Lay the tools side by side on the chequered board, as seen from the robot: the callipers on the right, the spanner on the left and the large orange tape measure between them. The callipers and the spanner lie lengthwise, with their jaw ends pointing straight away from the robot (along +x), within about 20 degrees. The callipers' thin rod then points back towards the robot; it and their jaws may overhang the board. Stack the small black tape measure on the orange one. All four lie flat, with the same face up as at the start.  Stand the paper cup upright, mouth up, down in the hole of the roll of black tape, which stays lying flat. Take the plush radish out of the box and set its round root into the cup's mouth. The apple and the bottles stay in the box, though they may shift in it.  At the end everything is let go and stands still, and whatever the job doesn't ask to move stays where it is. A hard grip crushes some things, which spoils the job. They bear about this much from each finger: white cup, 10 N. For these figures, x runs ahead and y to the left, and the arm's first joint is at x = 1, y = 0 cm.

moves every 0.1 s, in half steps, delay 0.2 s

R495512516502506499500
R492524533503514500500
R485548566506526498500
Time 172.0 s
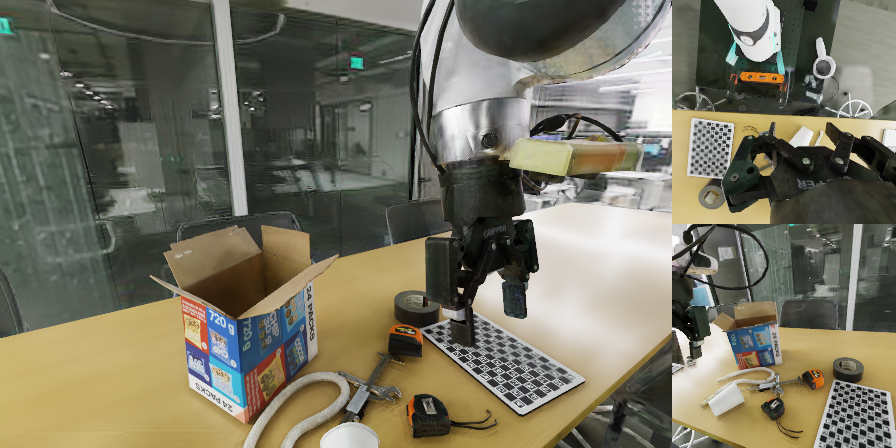C517 R540557322509597477417495444088e618457260

R482568593508538497500
R477590620509548496500
R472604636511556494500
R468610644511558494460
R463610648510560493460
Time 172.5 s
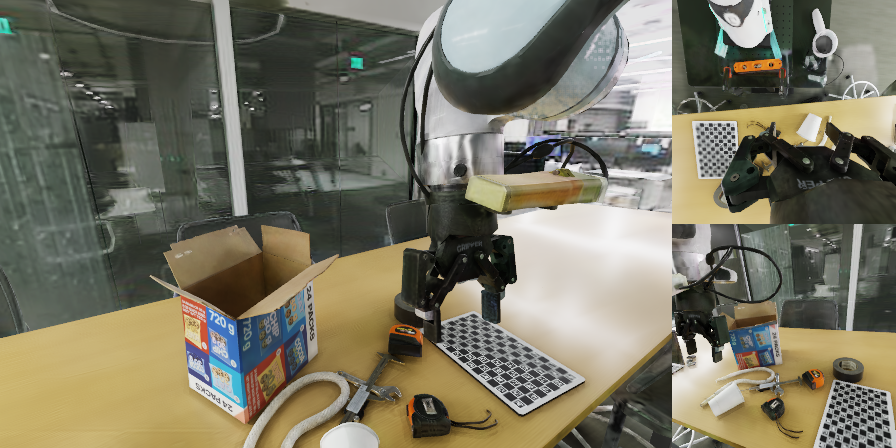C517 R537568337504598482407497463088e610455269

R458608651511560494460
R455608654511560494462
R454610655511560494471
R452610653509560496480
R452612656510562497489
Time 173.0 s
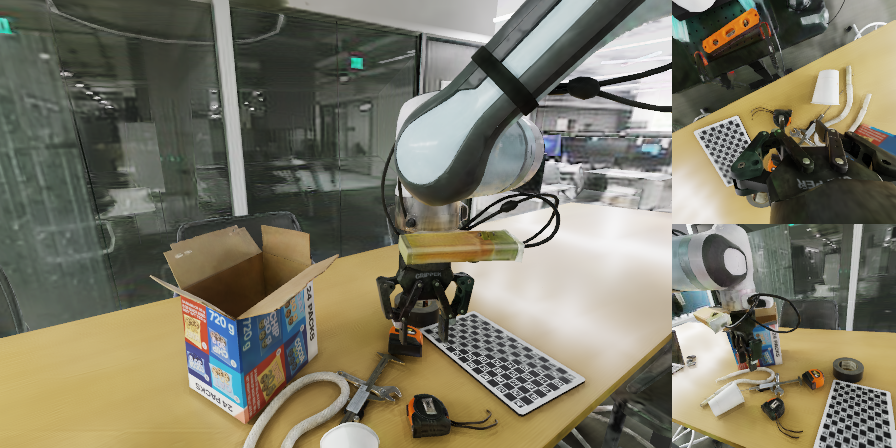C517 R533586360501599489400500496054e597455291

R453614658510562497500
R458608651510558497500
R460602643510554497500
R465580614508544497500
R469562588508534497500
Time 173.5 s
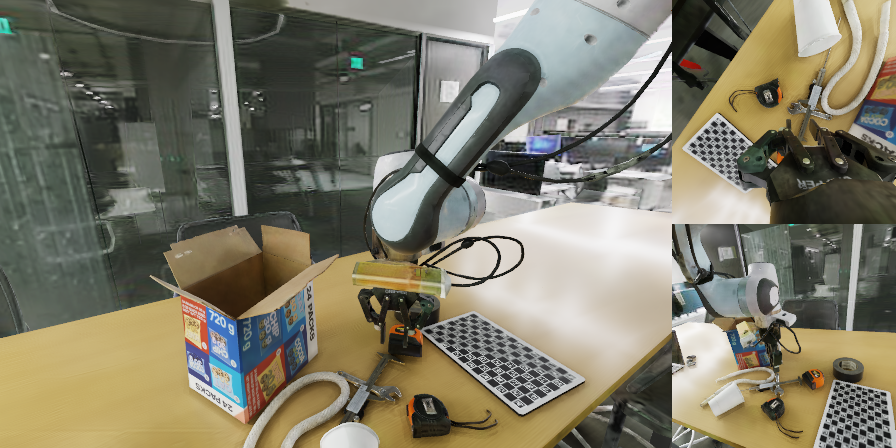C517 R526607388499600497406500535038e585466318

R475534556506520498500
R484514535503512498500
R491500522503506498500
R496494515503504498500
R500494510
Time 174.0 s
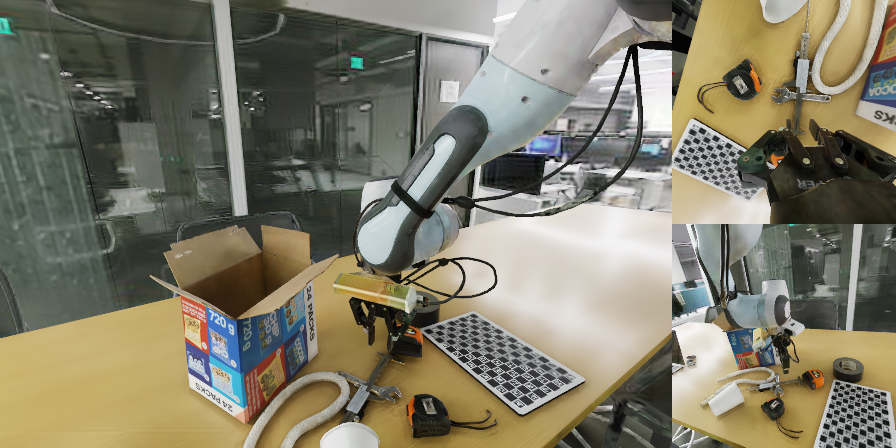C517 R522615398499600499411500547038e580474329

R502496509
R502498506
hold
hold
hold
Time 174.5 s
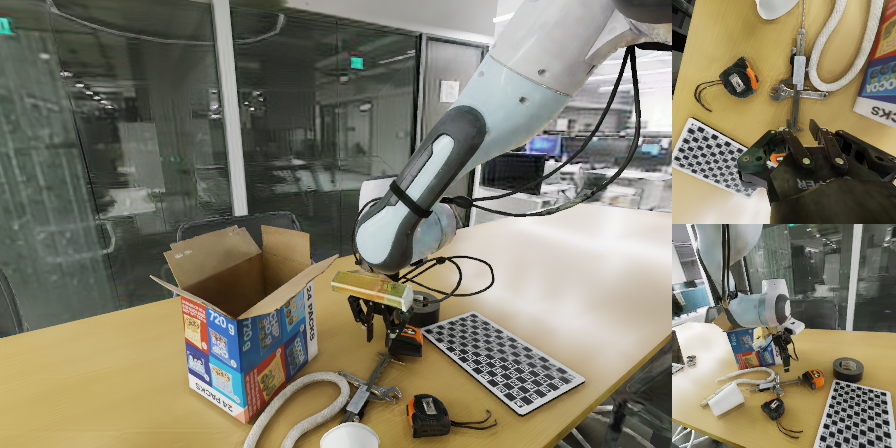C517 R522614400499600500412499548038e579474329

hold
hold
R499522498
R496546498
R494574499
R494594502
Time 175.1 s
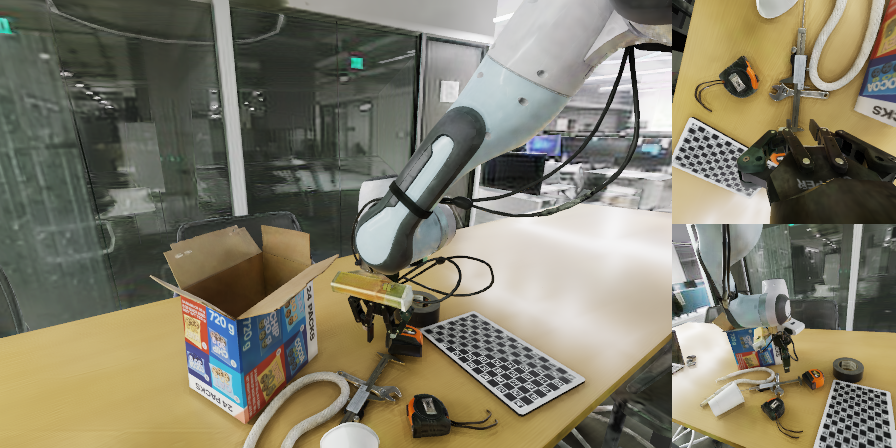C517 R522615399500600500412500548038e579475329

R492592506
R492580509
R490562510
R488546511
R488526511
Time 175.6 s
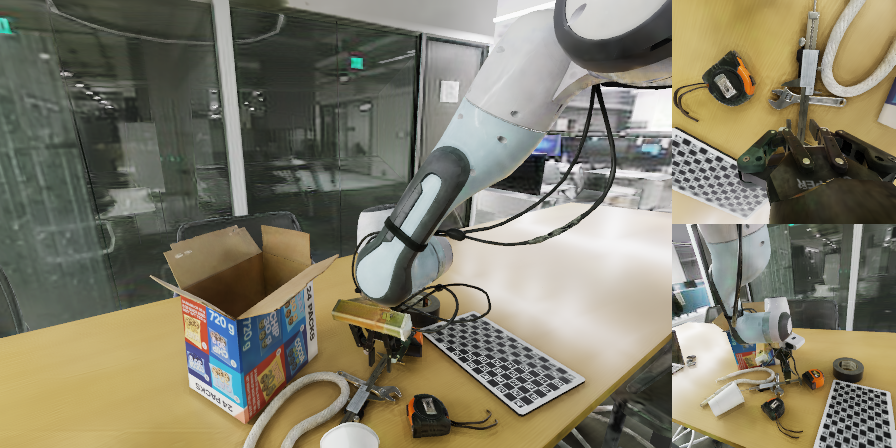C517 R523631398502600498412503548038e574483335

R490512510
R492502509
R493498508
R495500504
hold
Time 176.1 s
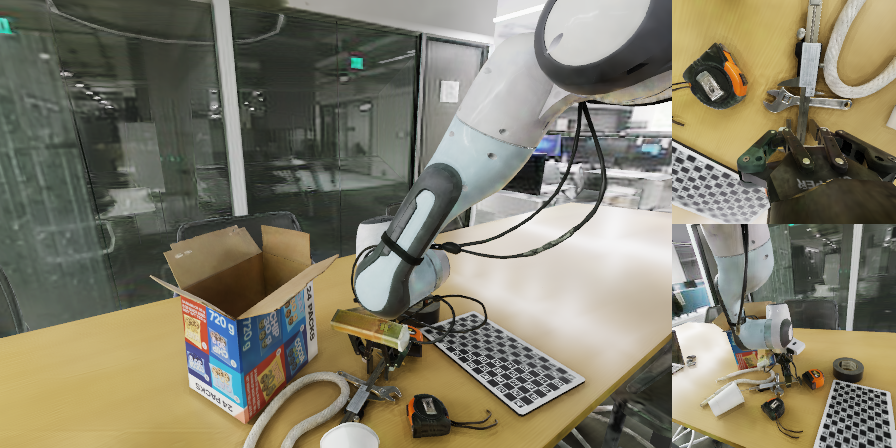C517 R522635399501600499412502548038e573486337

hold
R502502496
R504500495
R504500495
R503500498
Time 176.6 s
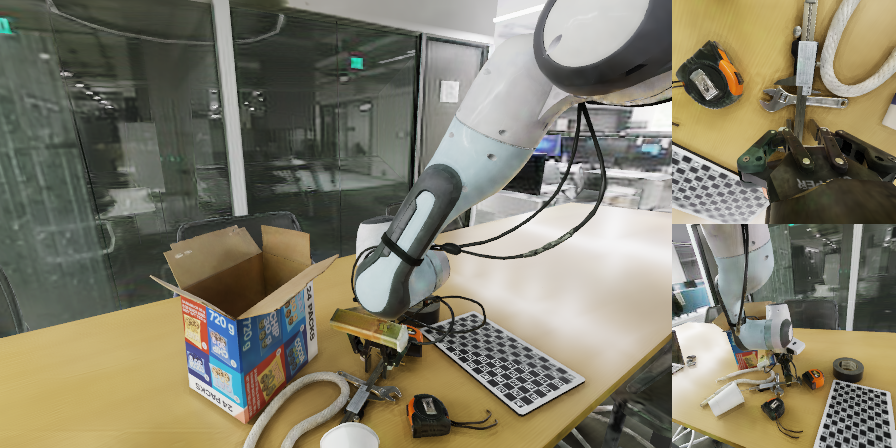C517 R521635400500600500412500548038e573486337

hold
hold
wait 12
R502496499500502500462
R502496499500502500462
R502498499500502500464
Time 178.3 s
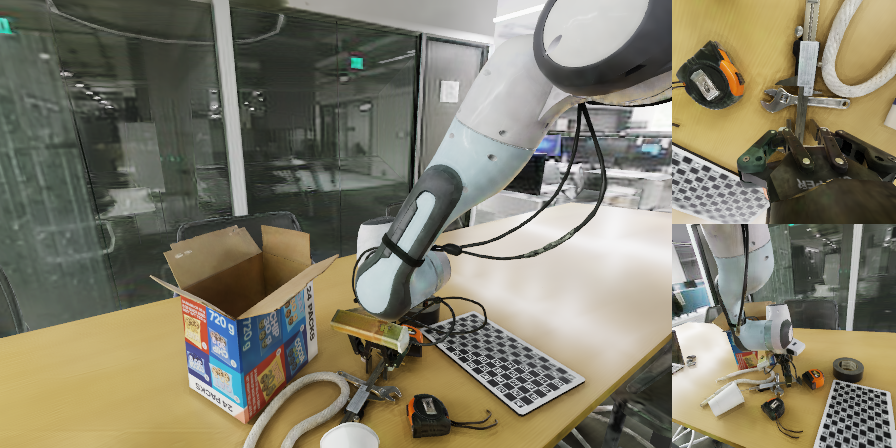C517 R521635399500600500412500548036e573486337

R500498497500500500473
R500498497500500500482
R500498497500500500484
R500498497500500500484
R500498500500500500484
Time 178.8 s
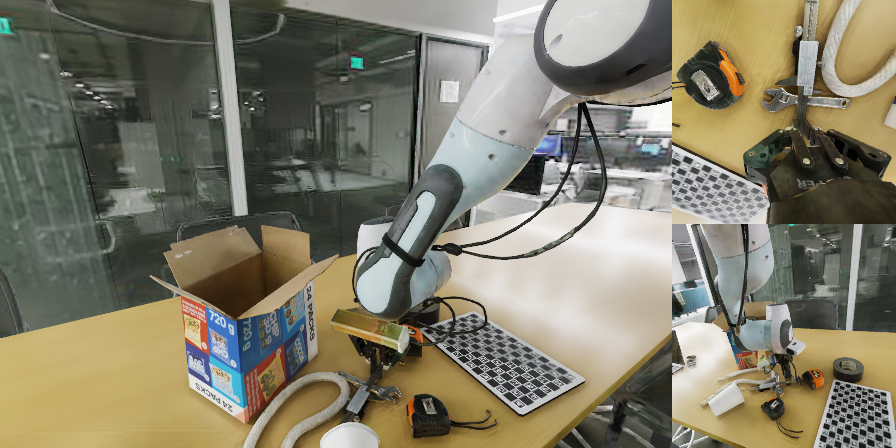C517 R522635399500600500412500548016e573486337

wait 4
R492484499500502500490
R488470497500506500490
R484448499502508506490
R488430501503510508490
R506406511501510504490
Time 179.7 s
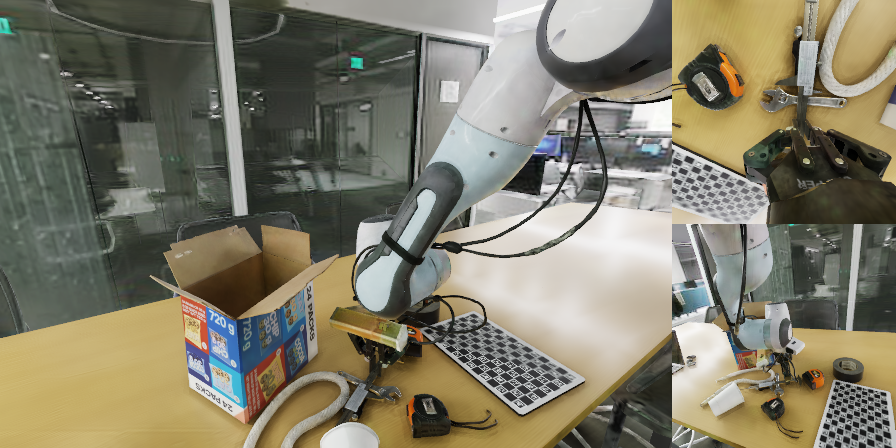C517 R520632400499600501413499549016e574484336

R520388520497508502490
R547378532493502498490
R570374543491494494490
R605410554491474494490
R630446563492458496490
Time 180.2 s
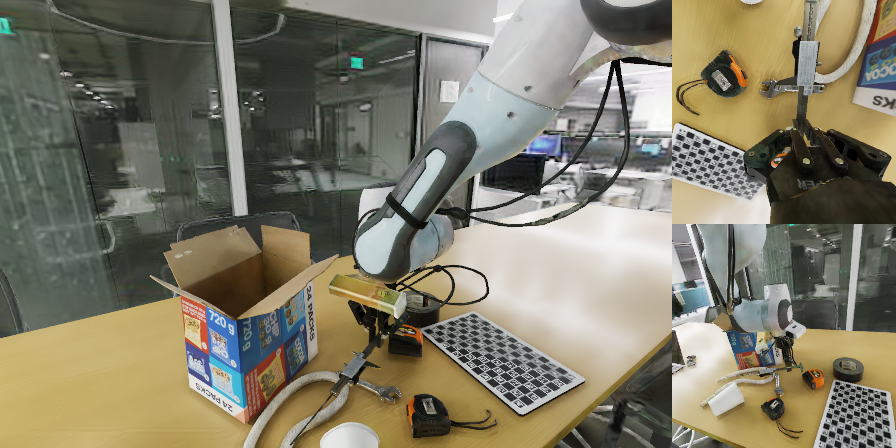C517 R524613405499600503415497553016e579476331

R649488566492444499490
R658516564492436499490
R658530561491432502490
R652532563492430503490
R648534567495430504490
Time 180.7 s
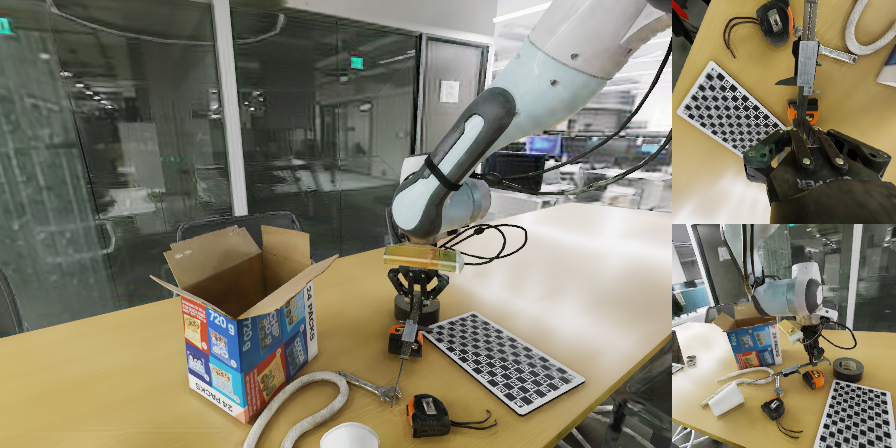C517 R552607418502600502403501526016e590472330

R642536573495428504490
R638538581496428505490
R638540587496428505490
R625550584498434504490
R614562579498440504490
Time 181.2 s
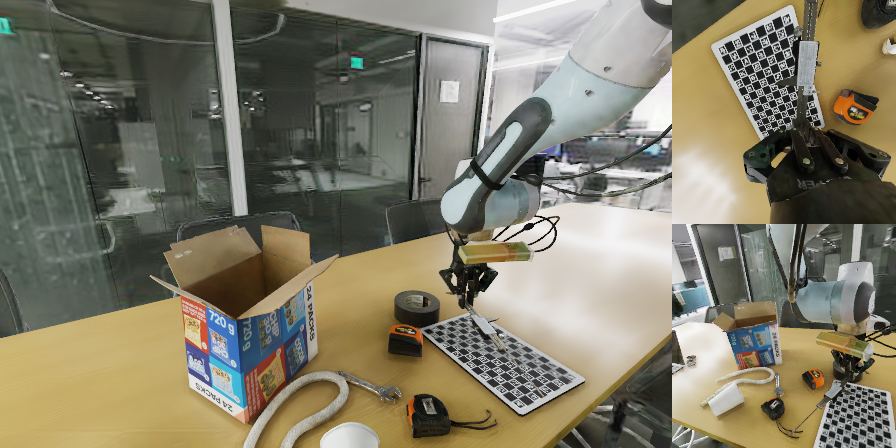C517 R583610429502600500401502485016e601475336

R574586562498454504490
R540604550498468504490
R509604538499478506490
R494596532499486506490
R492576529501490504490
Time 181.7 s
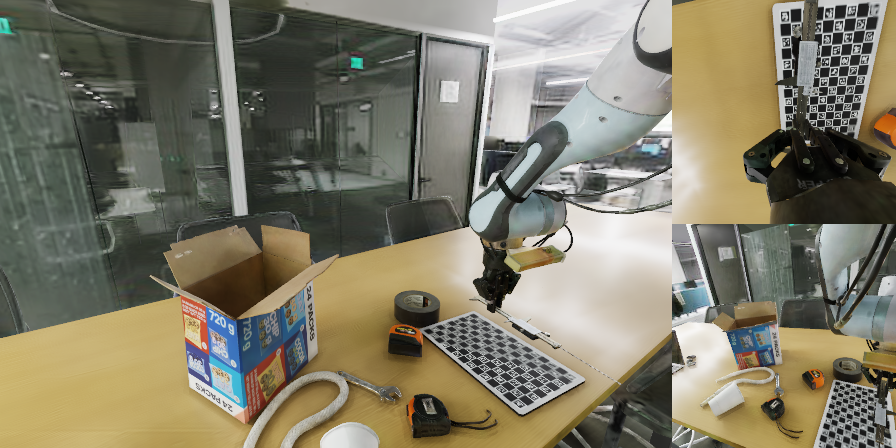C517 R599620435502600500407502463016e608481343

R496560528501492504490
R498540527502492503490
R498528524501492502490
R500518523501494502490
R498516521501494502490
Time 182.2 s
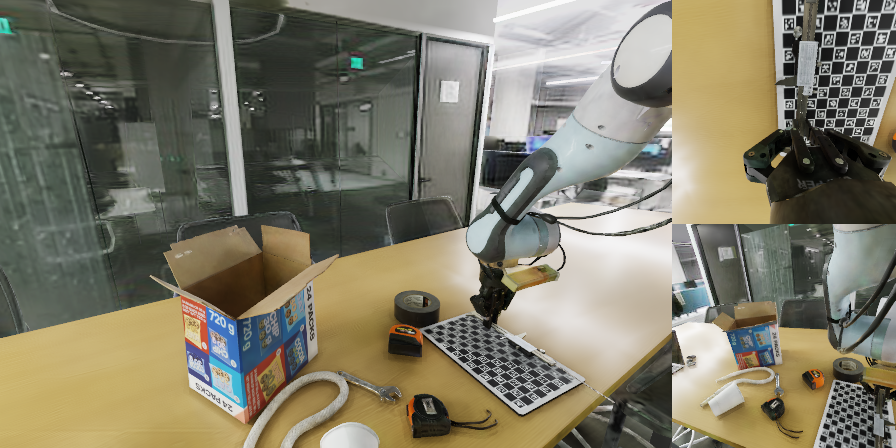C517 R598631436501600499408501460016e609488348

R500516520501494502490
R499516518500494503490
R499516516
R498514511
R499508506
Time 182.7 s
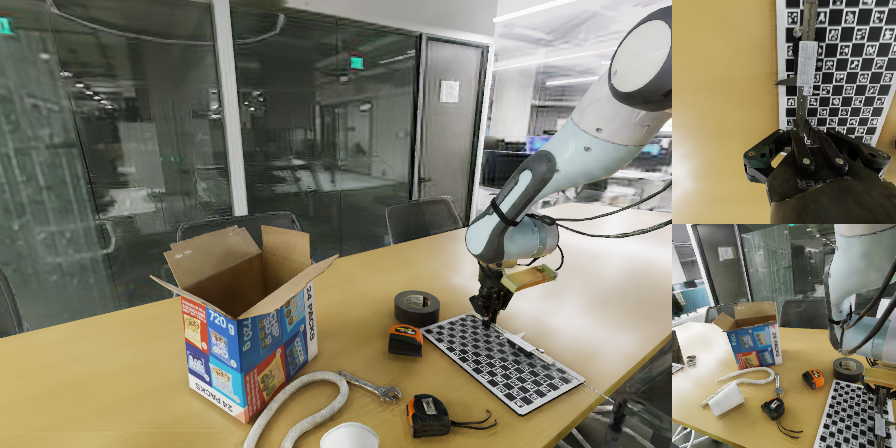C517 R598632438501600500409501458016e609490349

hold
R502496499
R502496496
R501496494
R500496493
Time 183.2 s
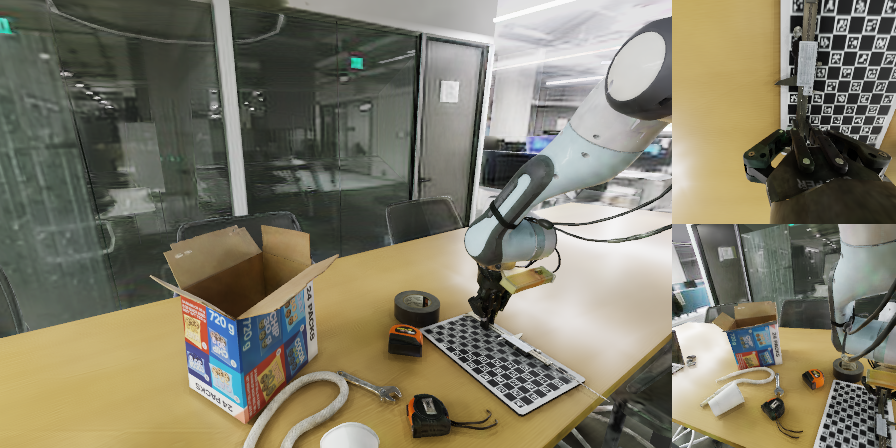C517 R599633440500600500410500457016e610492351

R498496494
R499496496
R499496496
R500496497
R500496497
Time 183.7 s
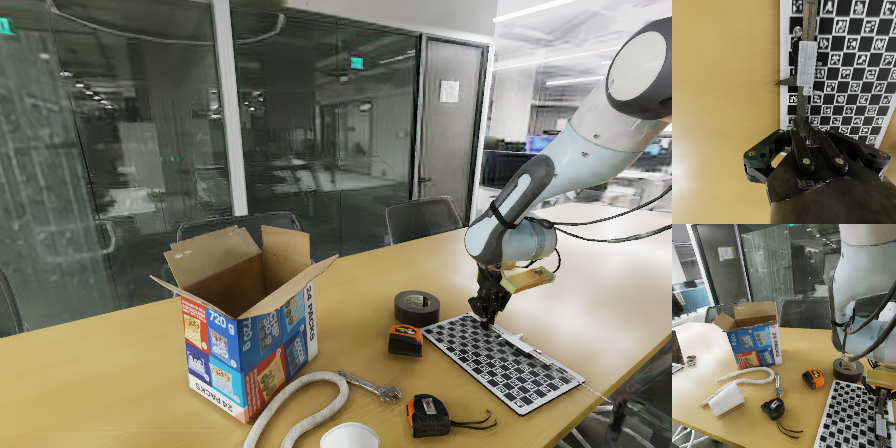C517 R598633439500600500410500457016e610492351

R502496499
R502496499
R502496499
R502496499
R502496499
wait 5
R500500497500500500522
R500500497500500500522
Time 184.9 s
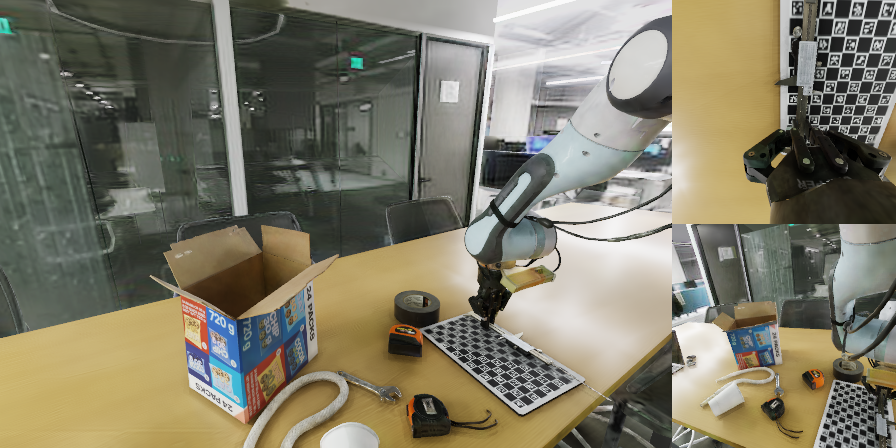C517 R598633439500600499410500457016e610492350

R500500497500500500522
R500502497500500500514
R499504496500500500506
R499504496
R498504497
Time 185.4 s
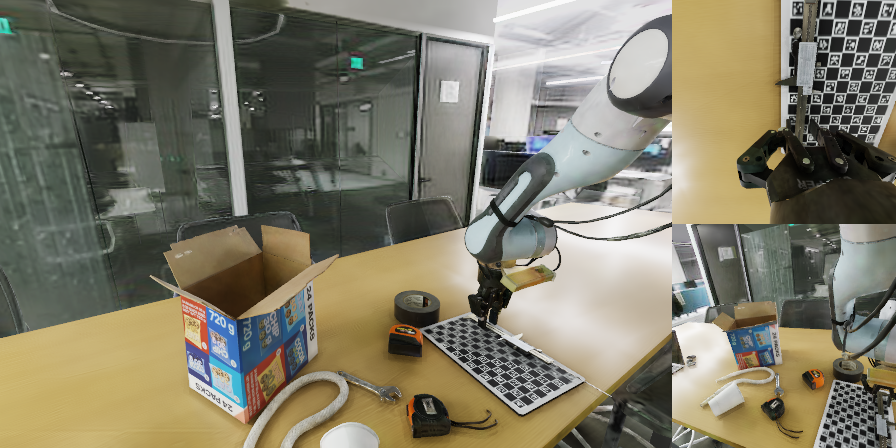C517 R599632440500600499410500457038e610491350

hold
hold
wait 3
R500476503
R500454503
R494412499500504500500
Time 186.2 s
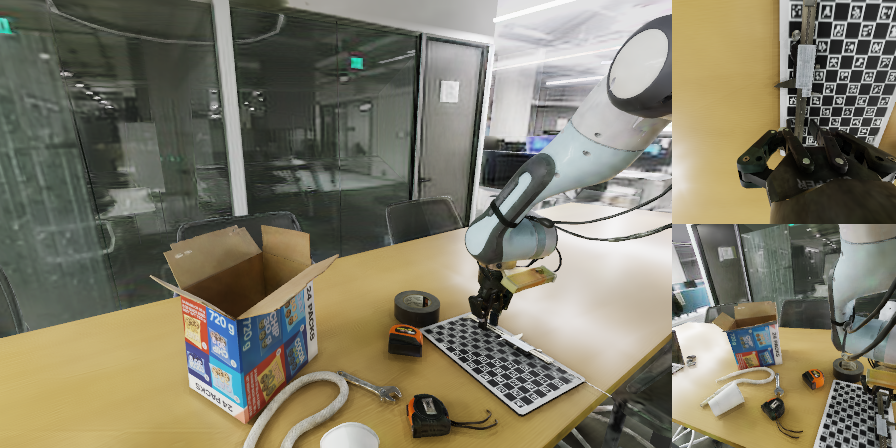C517 R599633439500600499409500458038e610490349

R491380492500506500500
R459372466497534502500
R430376443494562505500
R394418415489594506500
R373454400489614506500
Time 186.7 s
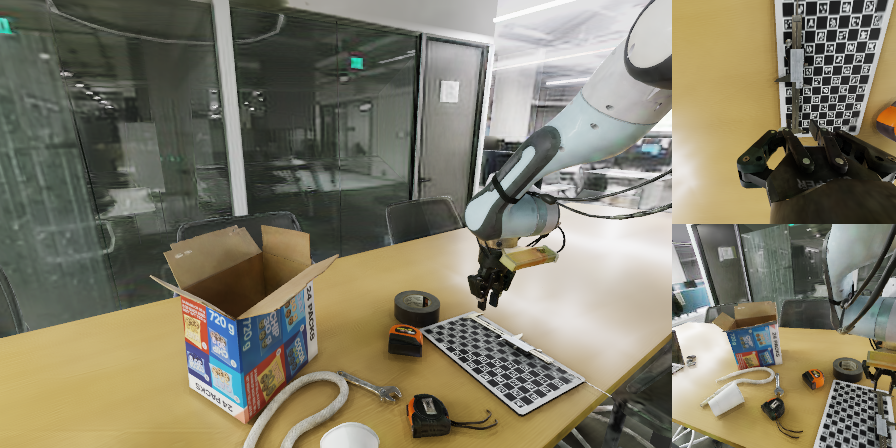C517 R595615439498600501405498470038e607482343

R365486394488626507500
R365500394489632506500
R371504402491634504500
R373502408492636506500
R373498410492636506500
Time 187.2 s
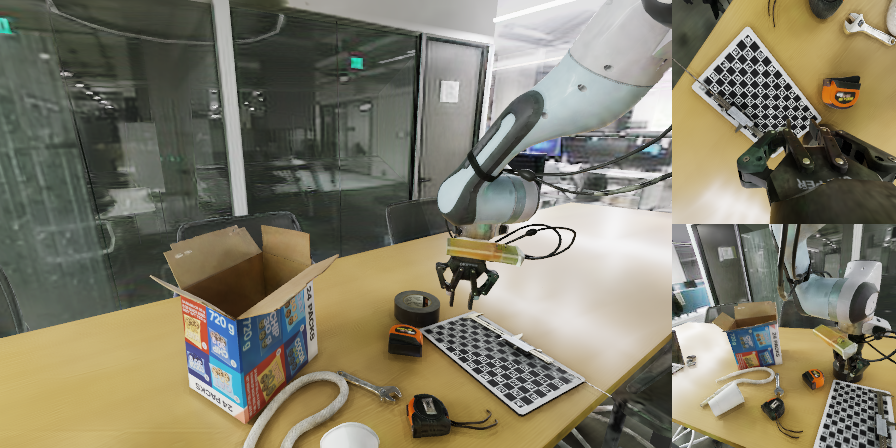C517 R568609421491600497410494544038e597472332

R373496410493638508500
R373496410494638505500
R374496412494634505500
R412496439495598504500
R411496442496598505500
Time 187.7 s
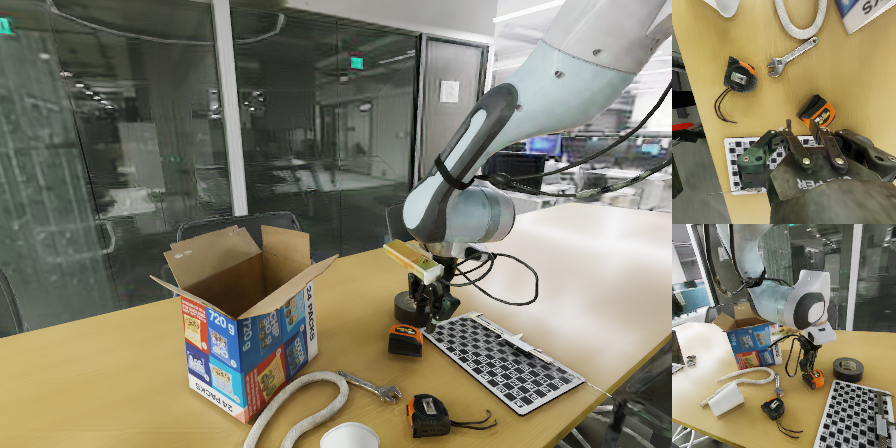C517 R542610404486599501474495596038e587468324

R411496444495604506500
R430498460496582505500
R426504458496576505500
R426510461498574504500
R442528476498560504500
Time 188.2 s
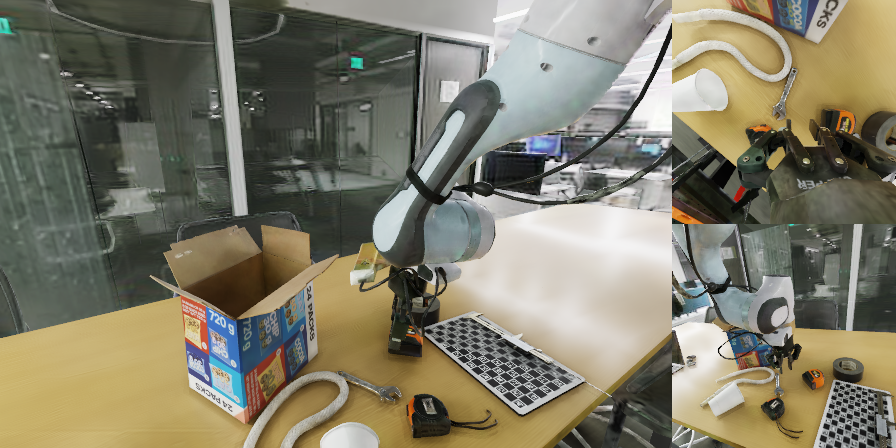C517 R526610392485599506528499596038e580467317

R452546489500542503500
R472544503501524502500
R488538514502514499500
R490526517502510499500
R488516517502506499500
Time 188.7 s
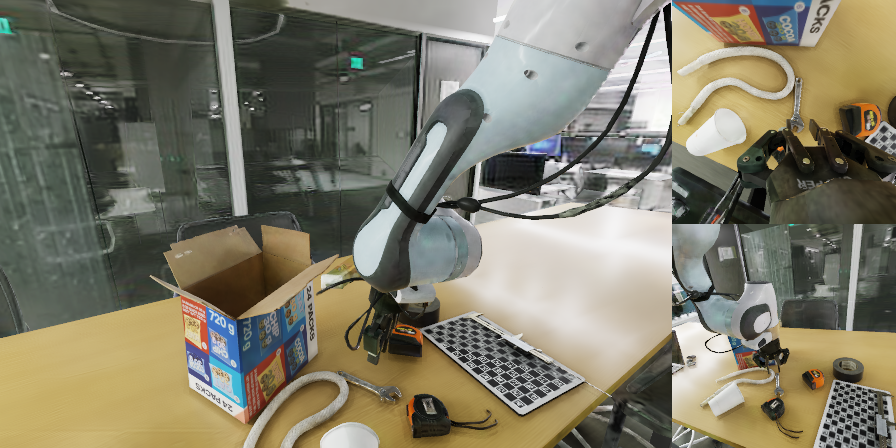C517 R519614386485599508551501586038e575468315

R483510518
R482510516
R484510515
R488510511
R496508508
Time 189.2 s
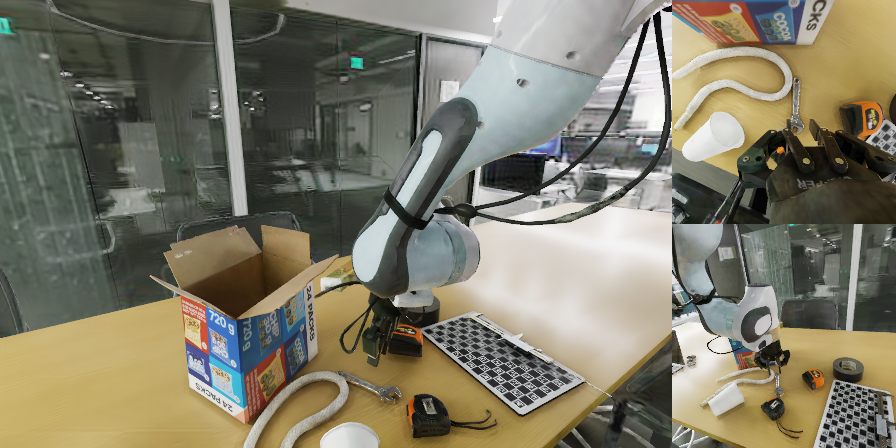C517 R519614388485599509553500585038e574469316

R501504504
hold
hold
R502496499
R500496497
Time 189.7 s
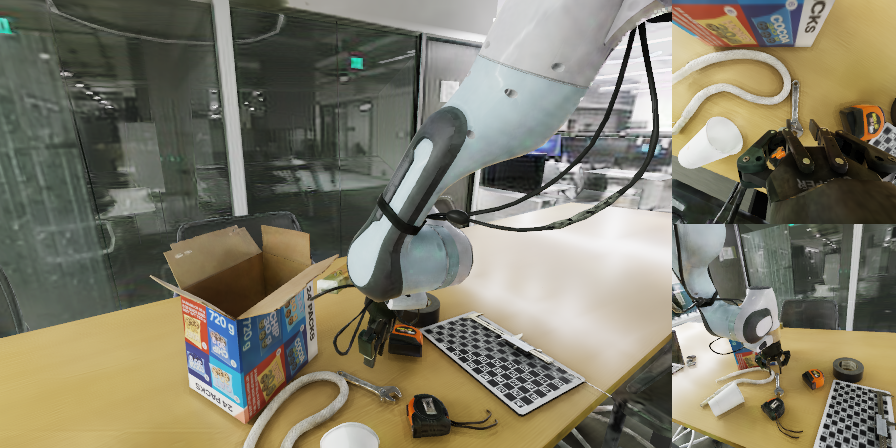C517 R517616389486599509554500584038e572471318

R500496497
R502496496
R502496496
R502496496
R502496496
R502496496
R502496496
R502496496
R502496496
R502498496
R502498496
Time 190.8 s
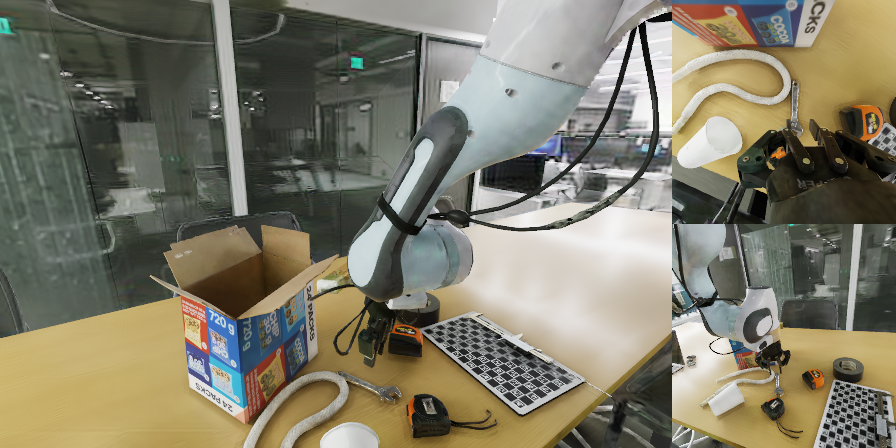C517 R517616389486599509553500585038e572470318

R502500496
hold
hold
hold
hold
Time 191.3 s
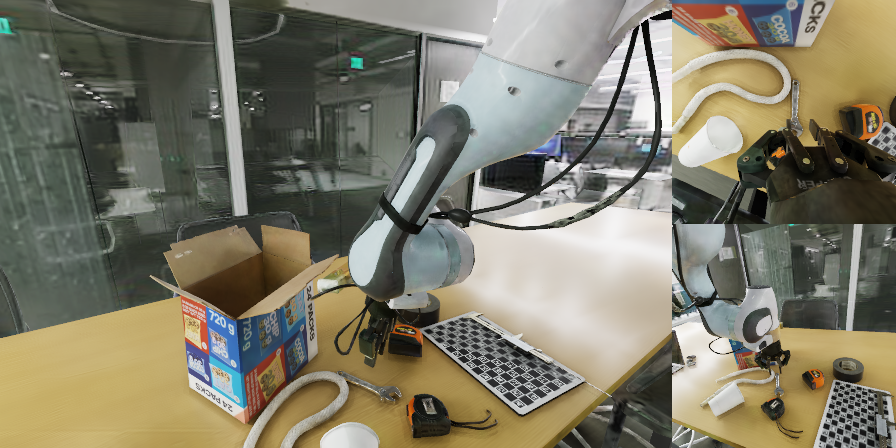C517 R518616389486599509553500585038e572471318

hold
R497522502
R494542505
R489570508
R485596514
R484598519
R484592525
R483578528
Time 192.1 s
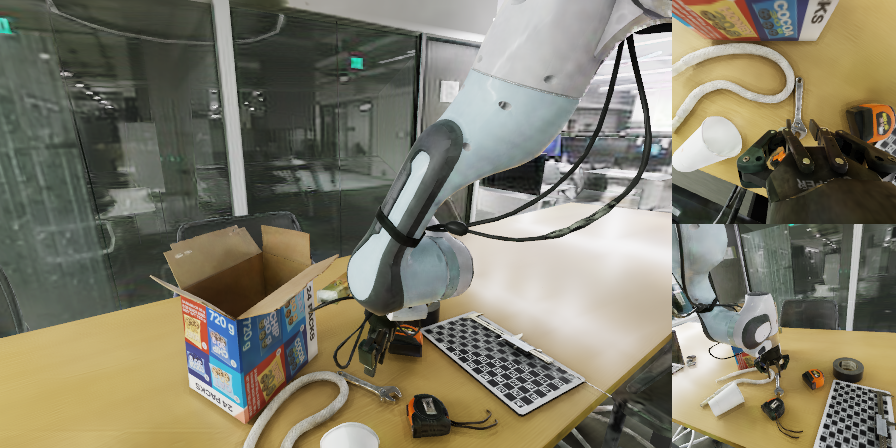C517 R517622387486599509553500585038e570473320

R483564528
R485546524
R487532522
R490524520
R492518519
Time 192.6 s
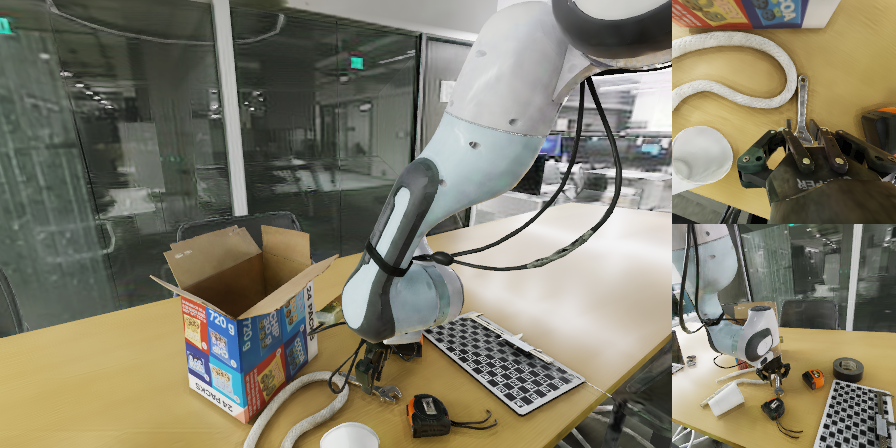C517 R516632388487599509554499584038e565480325

R492518516
R494518515
R495518514
R496516511
R498510507
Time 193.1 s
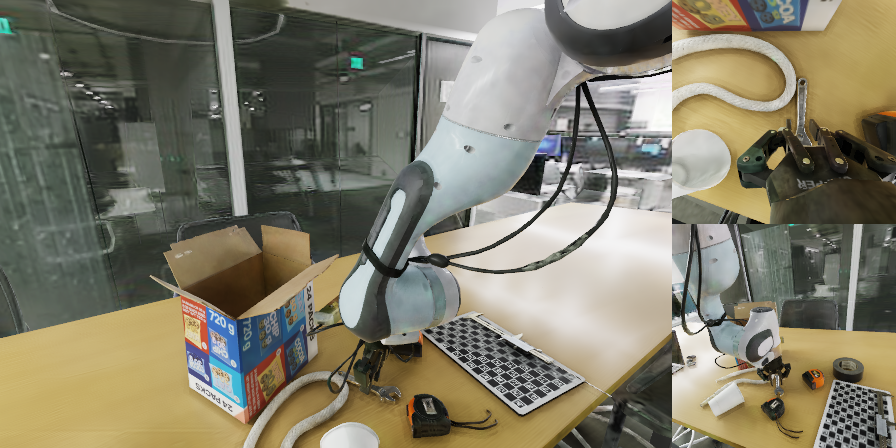C517 R515633389486599509554500584038e565481326

R497504502
hold
R500496497
R502496496
R503496498
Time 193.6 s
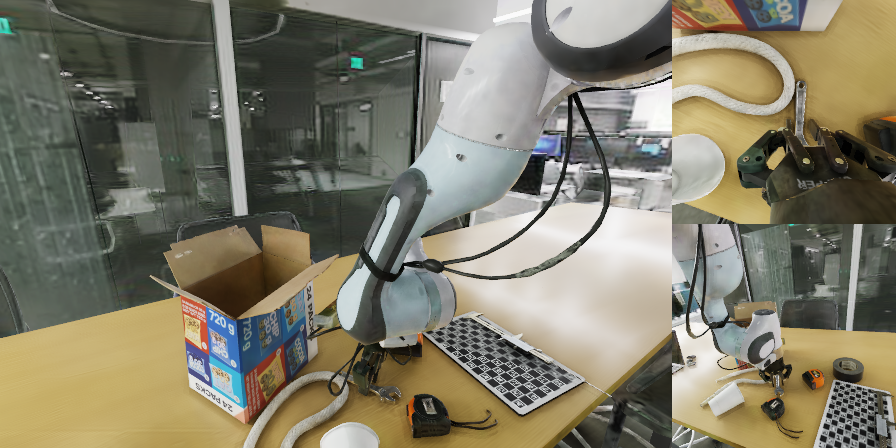C517 R515635391486599509553500585038e564483328

R503496498
R503496498
R503496498
R503496498
R503496498
R503496498
R503496498
R503496498
R503496498
R503496498
R503496498
R503496498
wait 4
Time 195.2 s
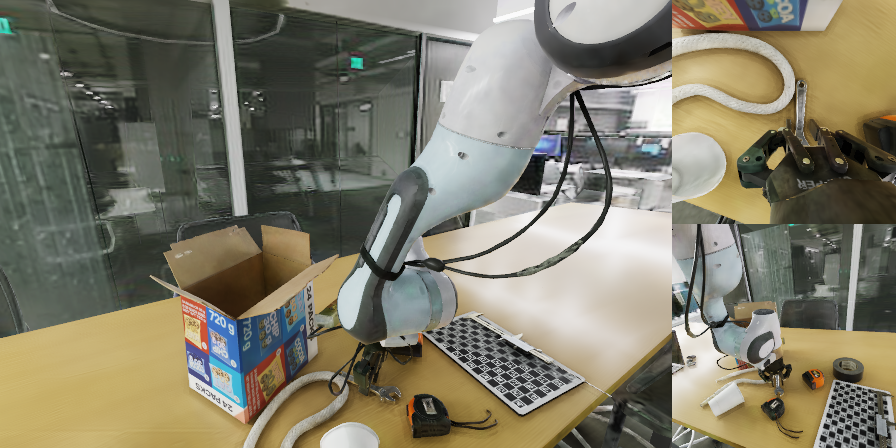C517 R515634390486599509553500585038e564482327

hold
R498502501500500500462
R497502500498500501462
R497502500498500501464
R497502500500500500473
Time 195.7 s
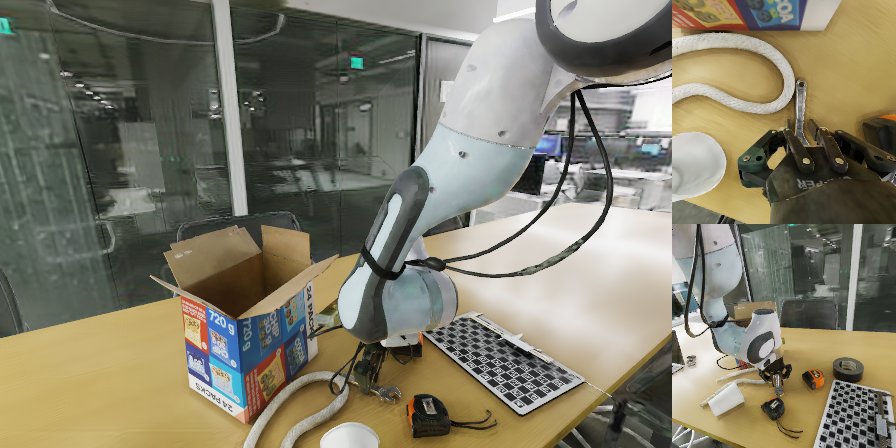C517 R515634390486599509553500585026e564482327

R497502500500500500483
R497502500500500500484
R497502500500500500484
R497502500500500500484
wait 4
R502478499
R505454496
R515412494500496500490
R526376488498490501490
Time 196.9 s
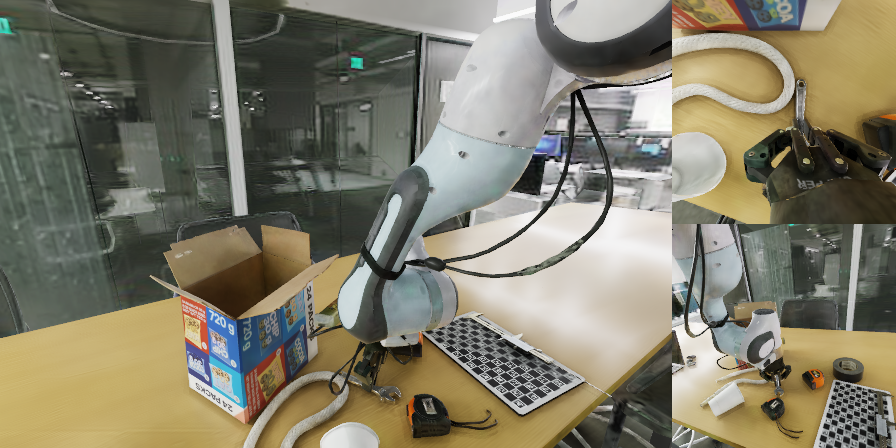C517 R515633391485598509553500585015e566480326

R558370491497458500490
R585376496499426498490
R609414506499400498490
R594450505499418498490
R596478511499408498490
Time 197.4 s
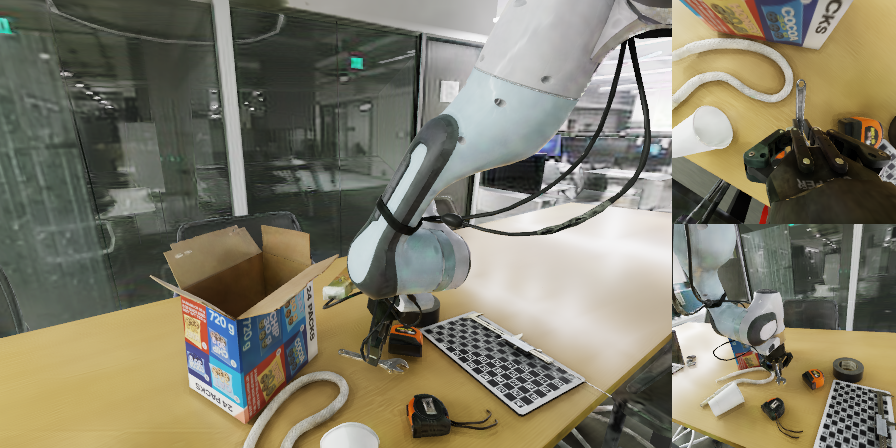C517 R522616392482598505528500596015e575472322

R592496513500392497490
R596504518500374497490
R603504528499366498490
R605502536499364498490
R604506542499362498490
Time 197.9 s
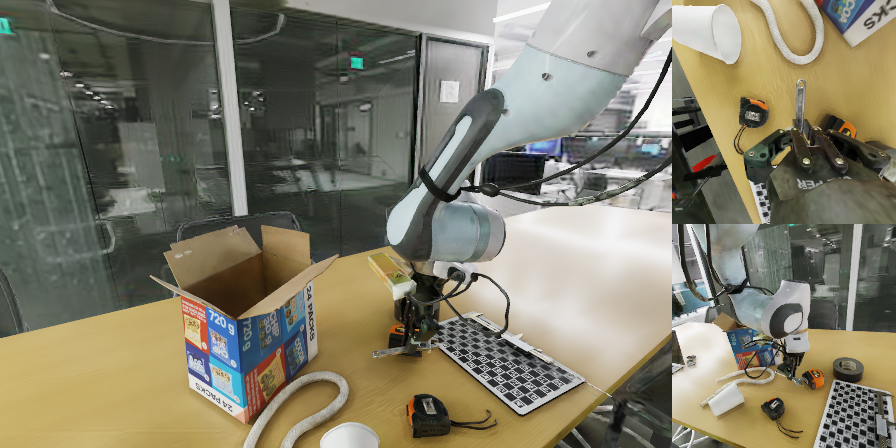C517 R540614395484598493461500592015e587469324

R602510543499362498490
R601516544497362500490
R601520544497362500490
R599526546496366498490
R598532544498370497490
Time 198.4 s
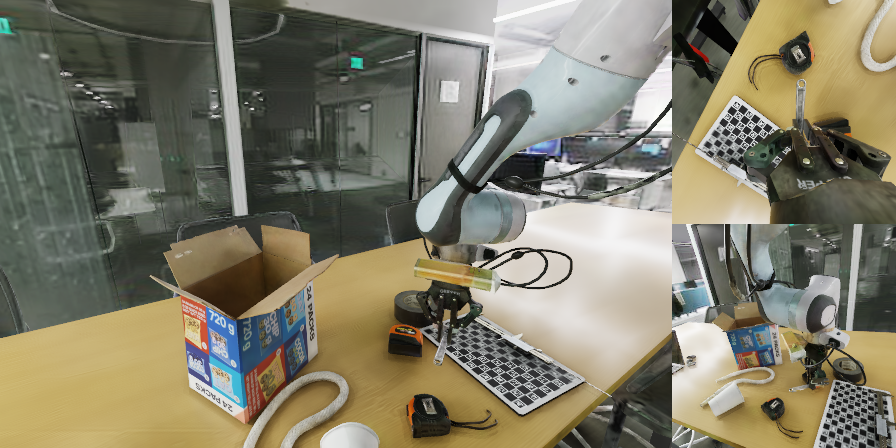C517 R560615401495599484404499529015e594470329

R576554538498396497490
R557574530496422498490
R531580522497454500490
R513578520500474500490
R504566522502486499490
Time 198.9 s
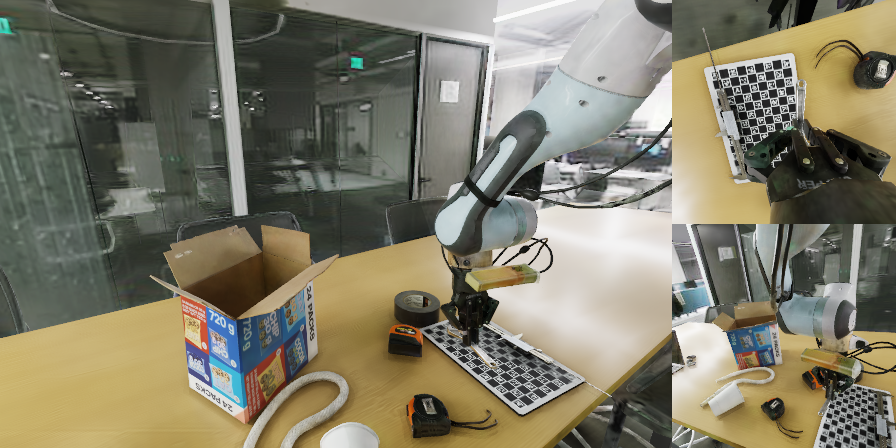C517 R574623405505598482405499468015e597475335

R504554522503492498490
R504534522503494498490
R504520522
R506510521
R506506521
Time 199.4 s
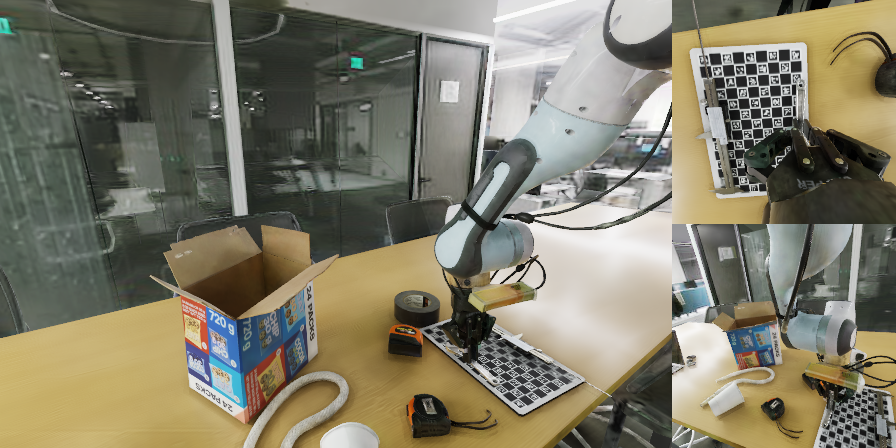C517 R574631405506598482407499464015e596480341

R506506518
R508506517
R506508515
R506508511
R505506506
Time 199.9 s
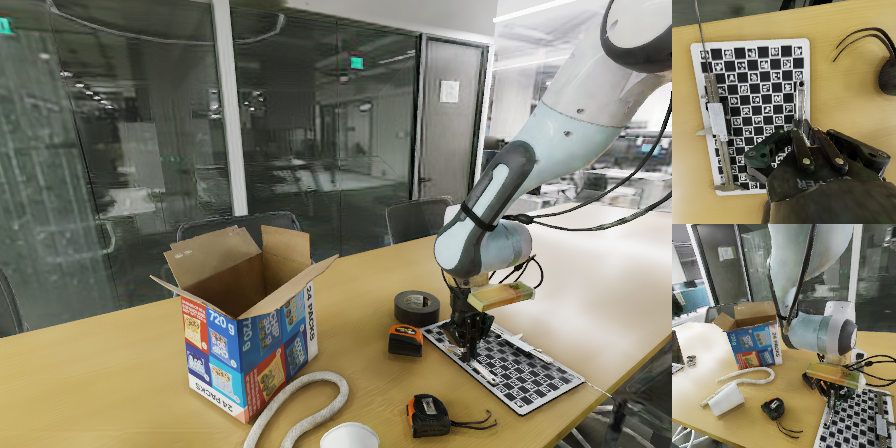C517 R574632407506598483407499462015e596481341

R504504502
hold
hold
hold
hold
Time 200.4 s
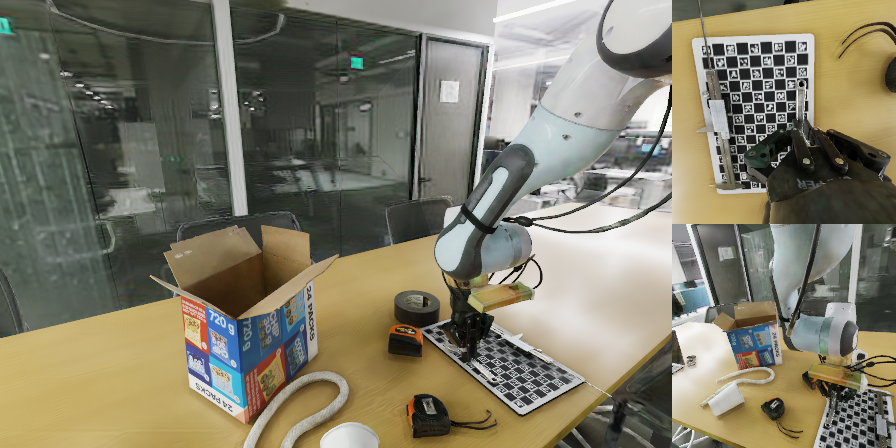C517 R575633408507598484408500462015e596482342

R499498498500502500526
R499498498500502500526
R499498498500502500526
R499498498500502500518
R499498498500502500510
hold
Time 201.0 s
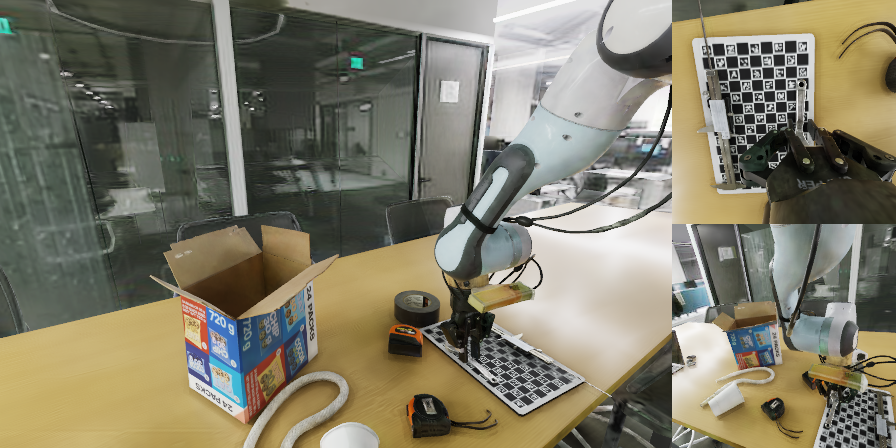C517 R575633408507598484408500462040e596482342

hold
hold
hold
hold
hold
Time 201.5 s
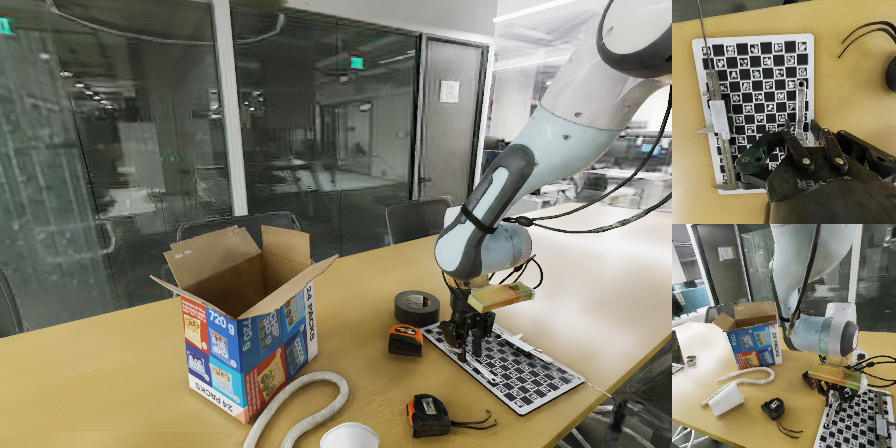C517 R575633408507598484407500462042e596481342

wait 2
R499476498
R499454498
R496412498500496500500
R492378493500494500500
R462366496509468498500
R436368498515444496500
R409406498522420493540
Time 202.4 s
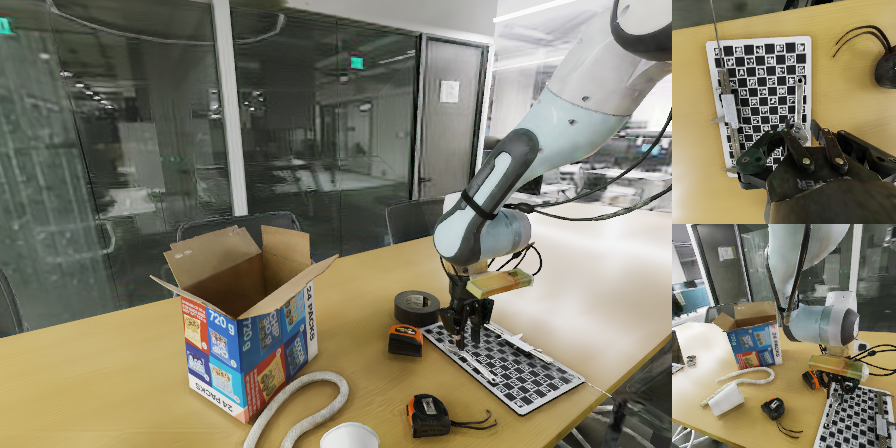C517 R573621412507599488408502460042e596477337

R397442500526406491540
R393476508528400491540
R395494516531396492535
R405508524530402493527
R413516528527410492518
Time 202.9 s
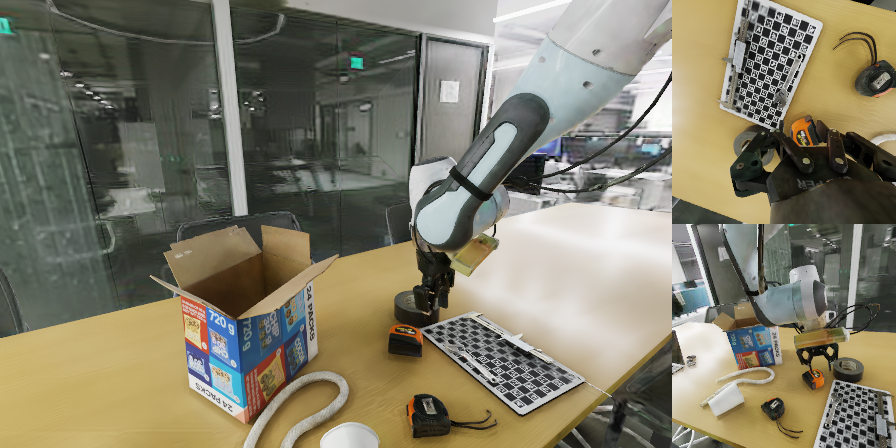C517 R552608415512599512441517421070e591470329

R443536528518434494510
R469554528511456494500
R491548524505474496500
R498534524500484497500
R498518521500488497500
